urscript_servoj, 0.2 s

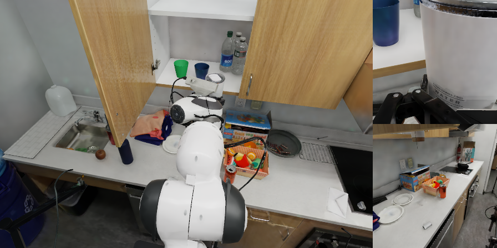R joints -15 -4 19 -114 -89 161 -82, 717 38 531, 90 -28 -34, -30 -95 0, 81. Camera -143 -23 1122, 72 16 -67, 22 -98 0
servoj([-0.2705, -0.0673, 0.3269, -1.9849, -1.5487, 2.8095, -1.4234])
rq_move(21)

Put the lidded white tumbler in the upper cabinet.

servoj([-0.2701, -0.1119, 0.2731, -1.9247, -1.2310, 2.9417, -1.7980])
rq_move(136)
